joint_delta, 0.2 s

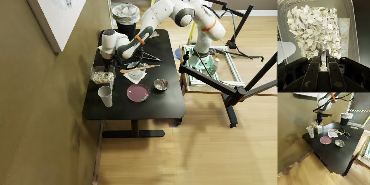R joints 22 48 -3 -77 1 136 18, 745 265 181, 18 5 -98, 1 -100 -5, 11. Camera 464 1075 1037, 3 -60 -80, -100 -5 0

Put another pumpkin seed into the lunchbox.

R498493503496506501495489
